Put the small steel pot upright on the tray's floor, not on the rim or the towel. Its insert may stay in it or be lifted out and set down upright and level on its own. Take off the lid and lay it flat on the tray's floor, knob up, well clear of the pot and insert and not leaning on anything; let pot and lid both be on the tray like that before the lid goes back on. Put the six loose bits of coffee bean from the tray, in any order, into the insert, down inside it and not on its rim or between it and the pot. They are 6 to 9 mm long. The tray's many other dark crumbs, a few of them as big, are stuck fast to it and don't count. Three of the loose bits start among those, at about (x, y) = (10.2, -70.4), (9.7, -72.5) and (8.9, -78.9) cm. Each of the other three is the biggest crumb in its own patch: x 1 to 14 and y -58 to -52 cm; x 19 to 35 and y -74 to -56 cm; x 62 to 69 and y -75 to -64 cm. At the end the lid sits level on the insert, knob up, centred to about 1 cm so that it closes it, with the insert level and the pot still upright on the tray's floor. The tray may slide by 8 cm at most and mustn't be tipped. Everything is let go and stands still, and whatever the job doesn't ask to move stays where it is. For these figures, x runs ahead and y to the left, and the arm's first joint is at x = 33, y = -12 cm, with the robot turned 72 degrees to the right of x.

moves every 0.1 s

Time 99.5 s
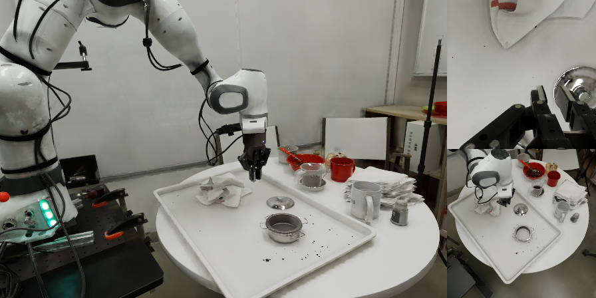C516 R519591467499600500578501562021e431450447

R491496536
R490496541
R493496533
R494496536
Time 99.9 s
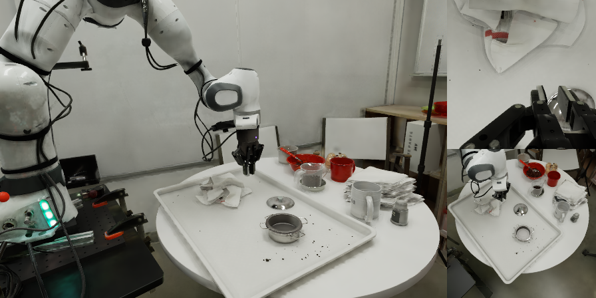C516 R514590477499600500578501562021e428450451

R495496539
R494496544
R497497537
R496498539
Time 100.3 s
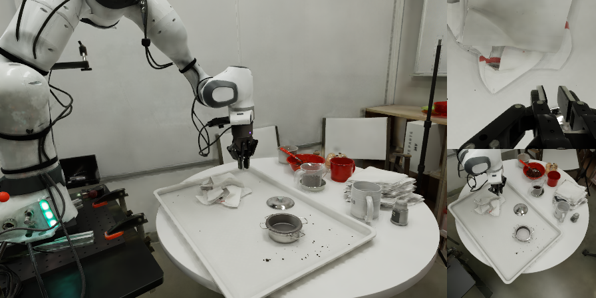C516 R511588487499600500578501562021e425450454

R496499541
R495500546
R498501538
R498503541
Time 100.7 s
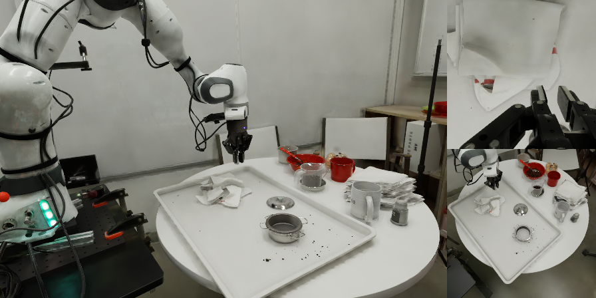C516 R507586498499600500578501562021e422450457

R498504543
R497504548
R499505540
R499506542
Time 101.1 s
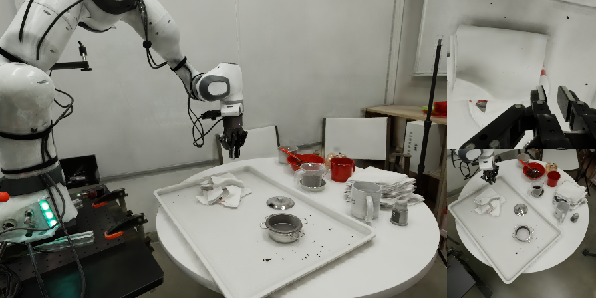C516 R503585509499600500578501562021e420452460

R498506544
R497505549
R499506541
R499515541
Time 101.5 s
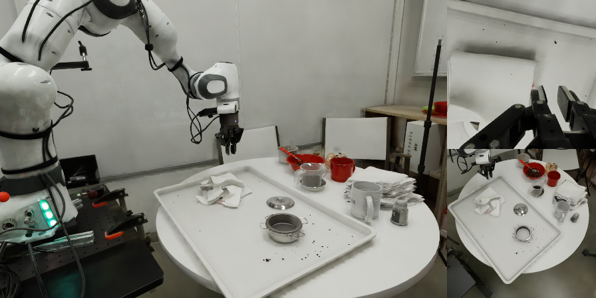C516 R500584520499600500578501562021e419455464

R499522538
R500527536
R502523528
R505525521
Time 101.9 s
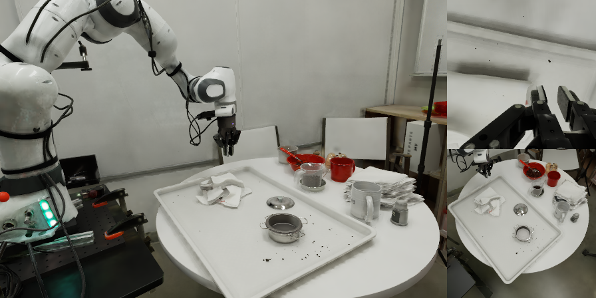C516 R498589527499600499578501562021e419459467

R507525515
R507525512
R507524512
R506522513
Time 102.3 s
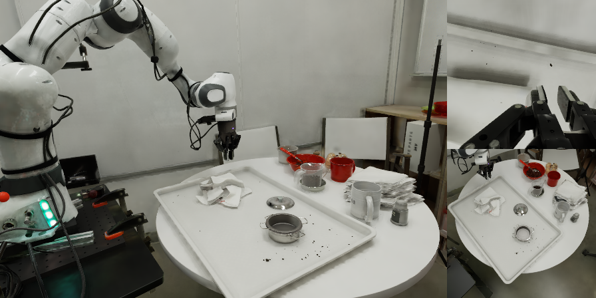C516 R498594527499600498578502562021e420463469

R507517513
R507516513503501499500
R508516512503501499500
R507517512503501499500
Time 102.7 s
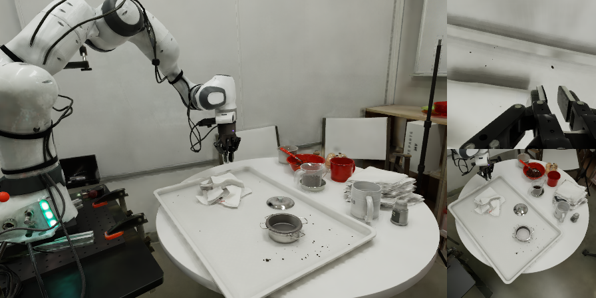C516 R498596527499600497578503562021e420465470

R507518512503501499500
R508517513504501499500
R508514513504501499500
R508512513504501499500
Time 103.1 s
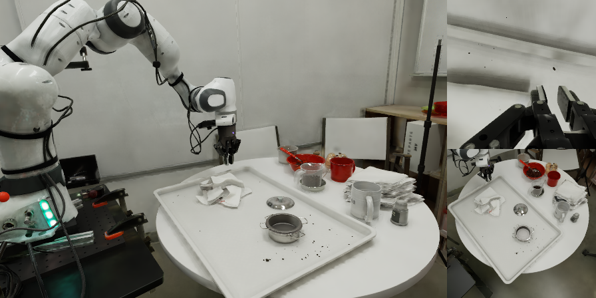C516 R498598527499600496578503563021e420466471

R508510513504501499500
R508509513504501499500
R508509512504501499500
R506509510504501500500
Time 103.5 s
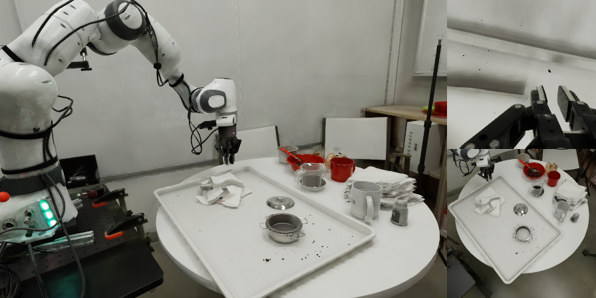C516 R499599529500600498578501562021e421467471

R505507507503501500500
R503504504
R501500502
R499498501
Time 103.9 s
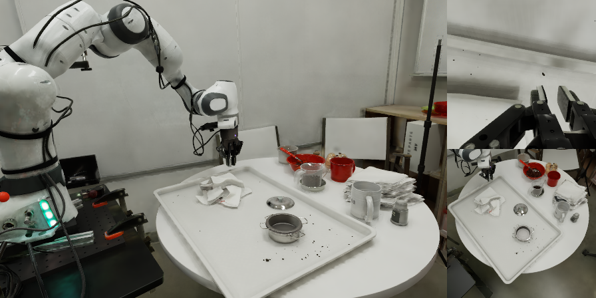C516 R500601531500600500579500561021e422469471

R498498501
R498498499
R498498498
R498499498
R498499498
R498499498
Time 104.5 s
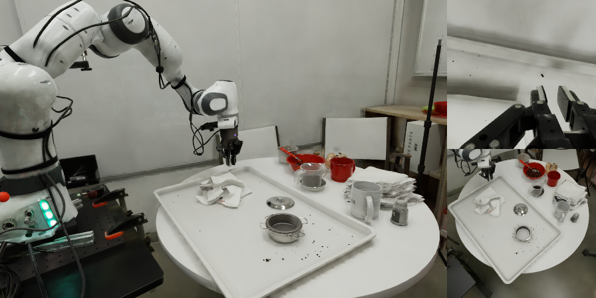C516 R500601531500600500579500562021e422469471

R498499498
R498499498
R498506498
R497513497
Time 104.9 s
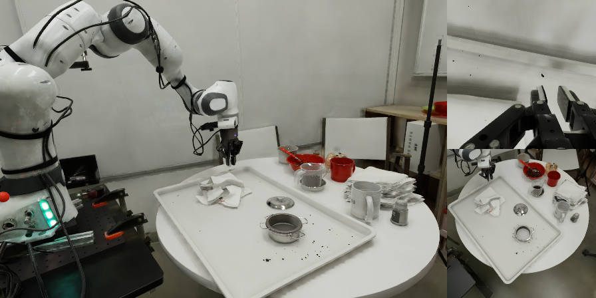C516 R500601531500600500579500562021e423470471

R497522497
R498528498
R499526499
R501524500
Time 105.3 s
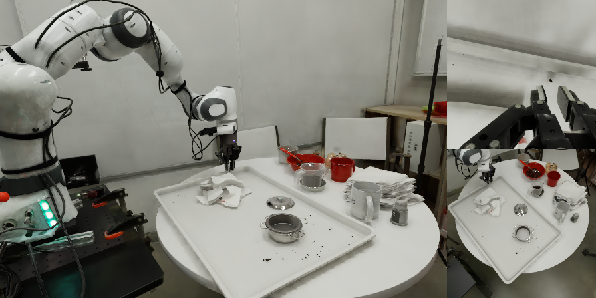C516 R498607530499600500578501562021e423472472

R502520502
R503517503
R504515505
R505514505
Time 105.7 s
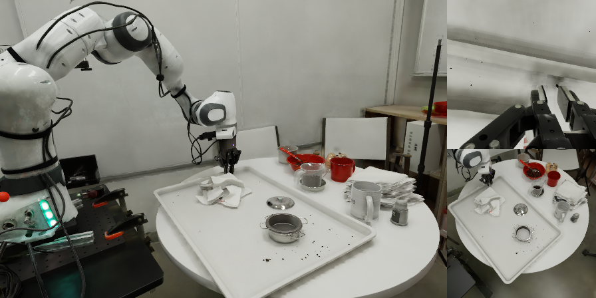C516 R497611529499600499578501562021e423474473

R506511506
R506510506
R506510505
R506510505
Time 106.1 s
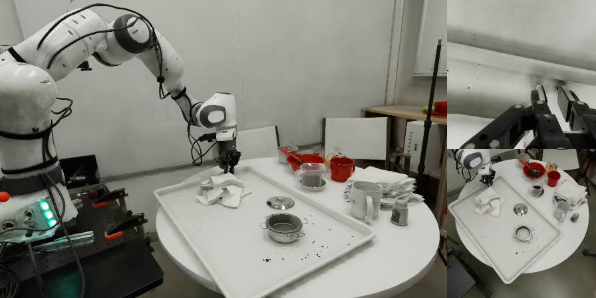C516 R497613529499600499578501562021e423476473

R506510505
R506510505
R505510505
R505508505
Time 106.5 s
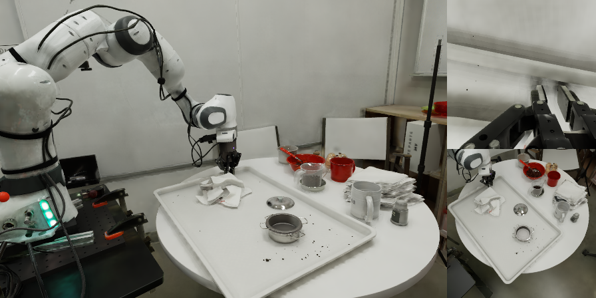C516 R497614529499600499578501562021e424477474

R505507505
R505506505
R506505505
R505505504
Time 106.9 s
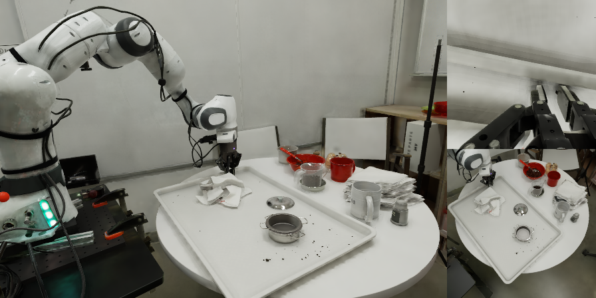C516 R498615530500600500579501562021e424478474

R504504502
R502502501
R500500500
hold
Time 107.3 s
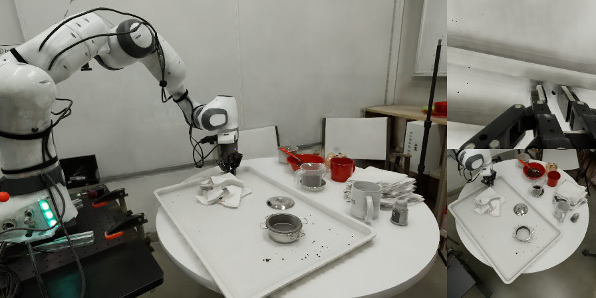C516 R499616530500600500579500562021e425479473

hold
hold
R499501499500500500480
R499502499500500500480
R499502499500500500484
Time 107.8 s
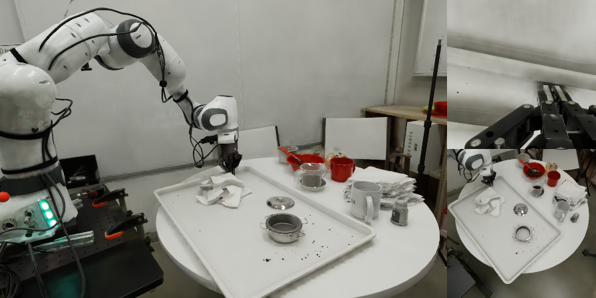C516 R499616530500600500579500562005e425479473

R499502499500500500494
R499492499
R499482499
R499460499
R499439498
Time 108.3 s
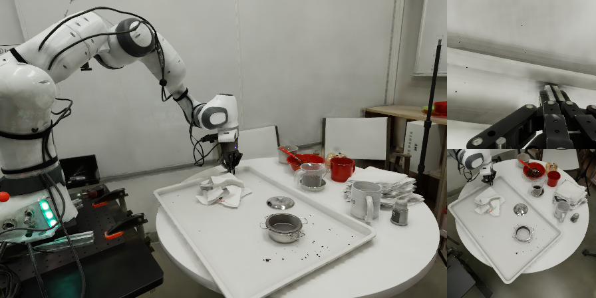C516 R500612532501600502579498562003e424477473

R498421491
R494412482497500502498
R490433478496500502498
R490453465495500502498
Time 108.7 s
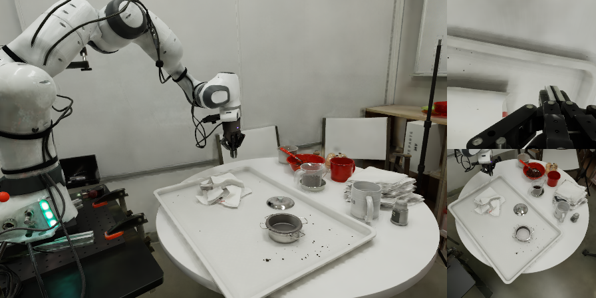C516 R503592533501600505579496561003e422465469

R493472453495499502498
R497481443495499501498
R496486452495499501498
R499488452497500501498
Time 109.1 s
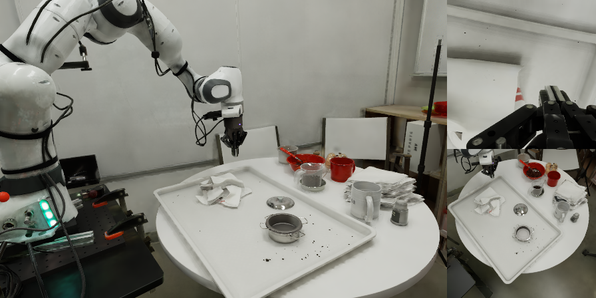C516 R505588522500600502579499562003e422459465

R501491452
R503494447
R501494455
R502494454
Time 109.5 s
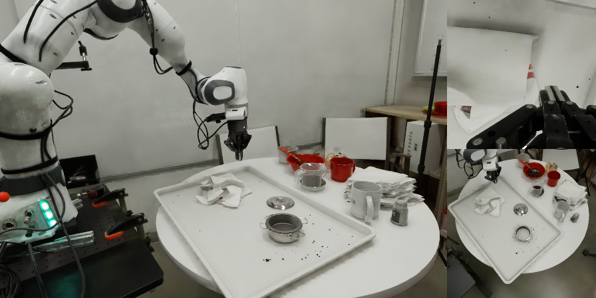C516 R509589510500600501579499561003e424456461

R502493454
R503494450
R501493458
R501493457
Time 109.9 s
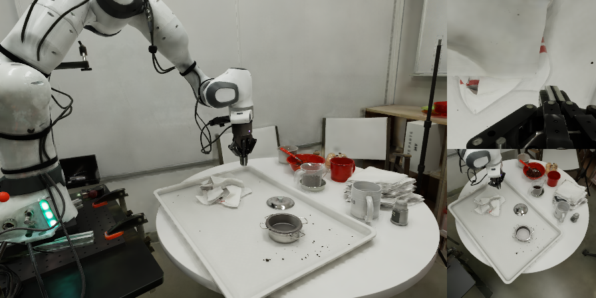C516 R512590498500600501579500562003e426455458

R501494456
R502494452
R500494460
R501494459
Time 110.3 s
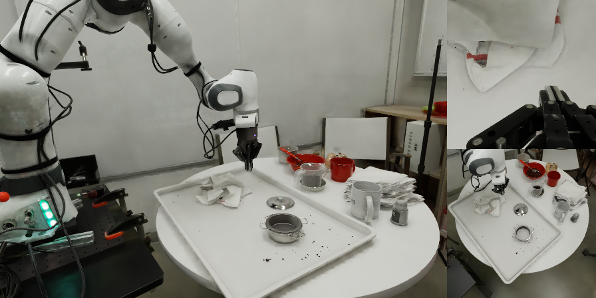C516 R516591486500600500579500562003e429454454

R502494458
R503494454
R500494462
R501494461
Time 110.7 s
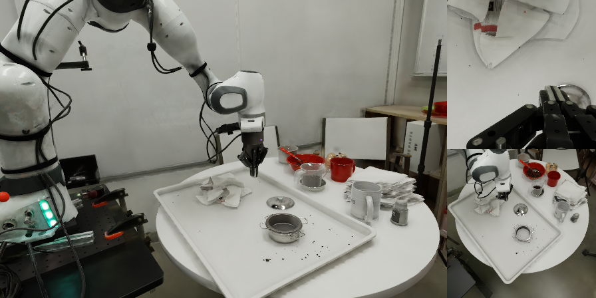C516 R520592474500600500579500562003e431453450

R502494459
R503495455
R501494463
R501494461
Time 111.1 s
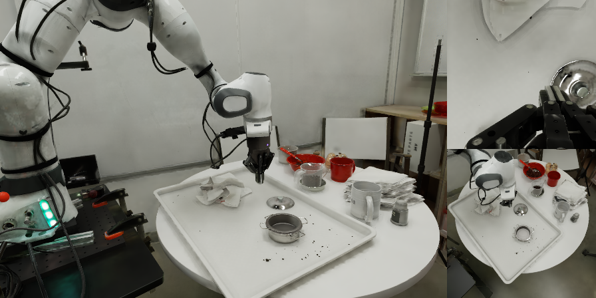C516 R523593463500600500579500562003e434453446

R502494460
R503495456
R501495464
R502496462
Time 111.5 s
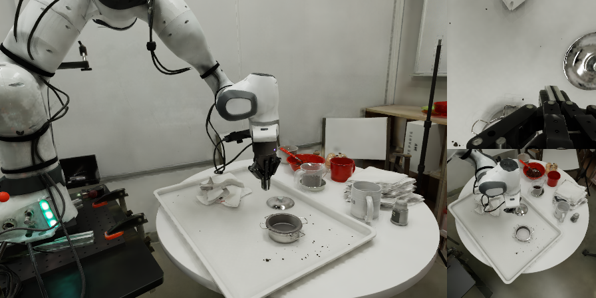C516 R526594451500600501579500562003e437453442

R504497461
R505499457
R503499464
R505502463
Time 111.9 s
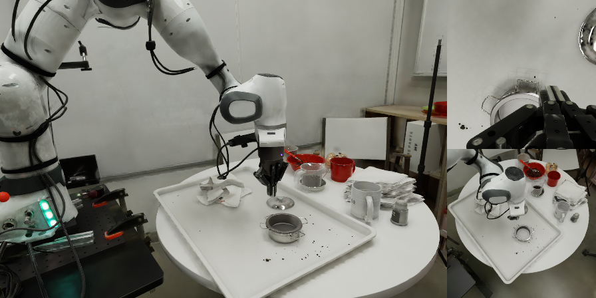C516 R529594440500600501579500562003e439453437

R507504462
R509506459
R510514461
R510520467
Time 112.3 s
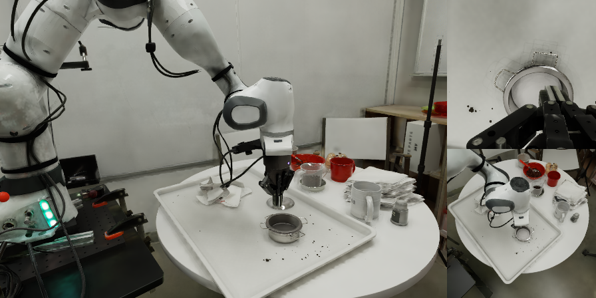C516 R531596429499600501579500562003e442455433

R509523476
R507518487
R506517495
R505514499
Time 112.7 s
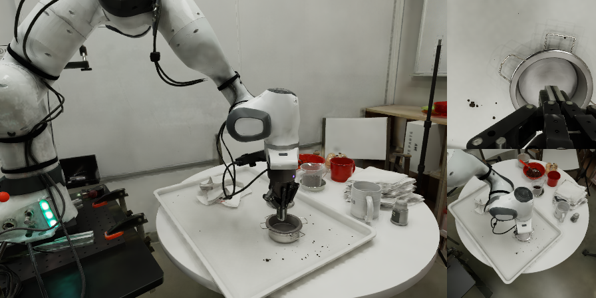C516 R533603423499600501579500562003e446460431

R504513500
R503512499
R503510498
R502506499
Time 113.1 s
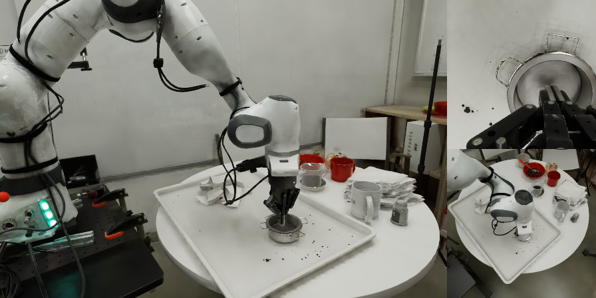C516 R533607422499600500579500562003e448463431

R502505499
R502505500
R502506500
R502506500
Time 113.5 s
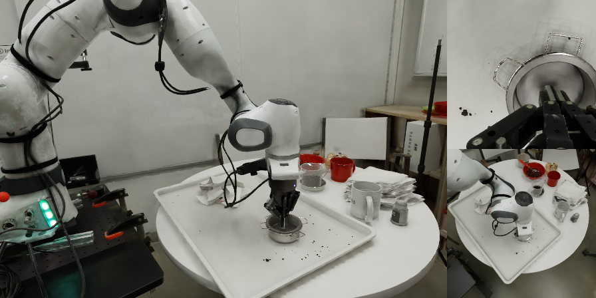C516 R533609422499600501579500562003e448464431

R502503499
R502501499
hold
R501498500
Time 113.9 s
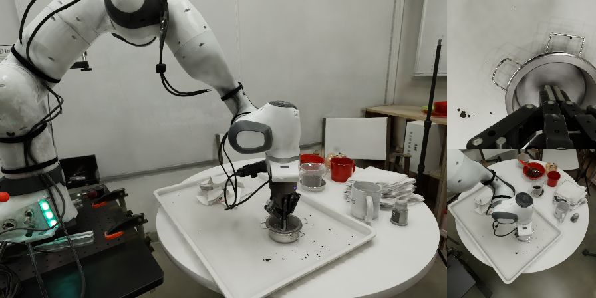C516 R533610422499600500579500562003e449465431

R501498500
R500498500
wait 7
R499498501499500500518
R499498501499500500518
R499492501499500500515
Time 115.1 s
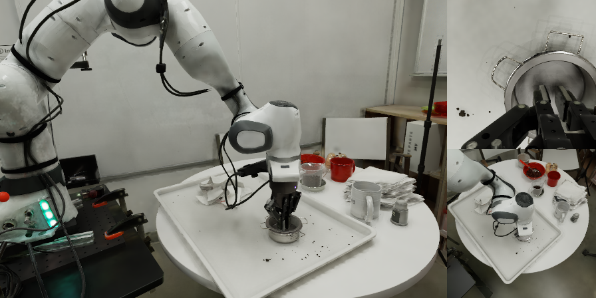C516 R534610422500600501579500562018e449465431

R499486500499500500505
R499473501
R497462501
R495464514499500502520
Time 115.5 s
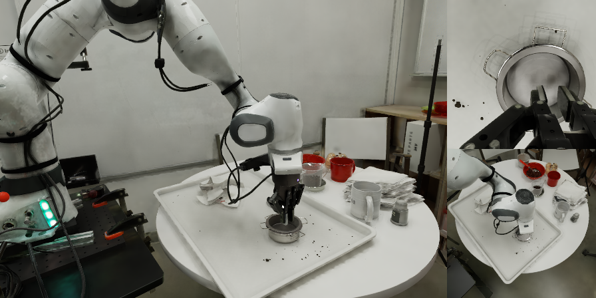C516 R537604423502600502579497562022e447462431

R493469527498500503520
R491479532498500503516
R492490537497501503507
R493499538496501504500
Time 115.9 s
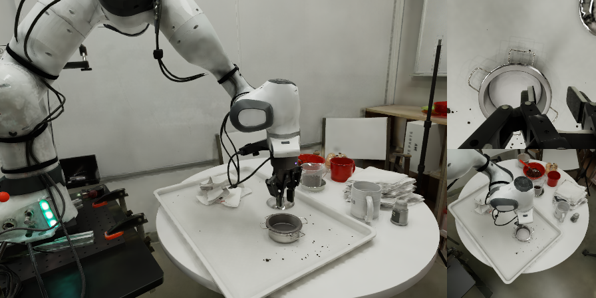C516 R537597435503600504578496563041e444458434

R496503539496502504500
R500504540496502503500
R505506541496502503500
R506508541495501503500
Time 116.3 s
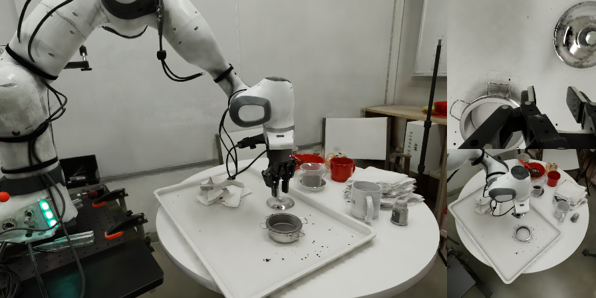C516 R536597449502600504578496562041e443460440

R508510542495501503500
R509511542495501502500
R509511538495502502500
R507519531495502502500
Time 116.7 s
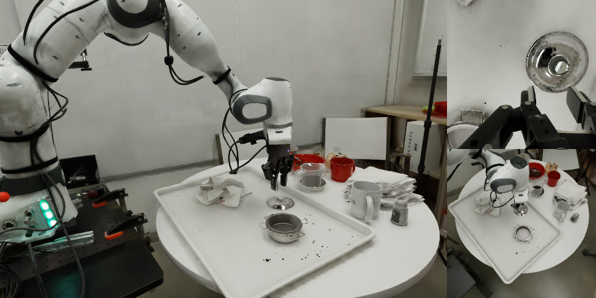C516 R538598463501600504578496563041e443464445

R506524523495502502500
R505527516495502502500
R504522508496501502500
R503521503496501502500
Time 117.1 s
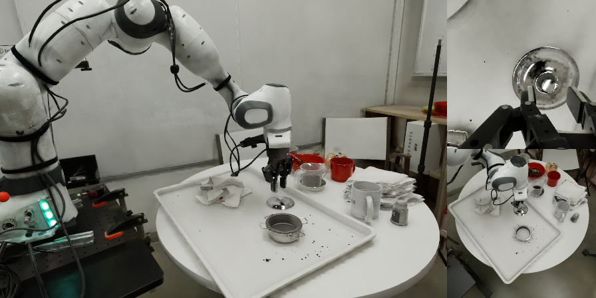C516 R539603468501600503578497563041e444469448

R503519500496501502500
R502518499496502502500
R502517499497502502500
R501516499497502502500
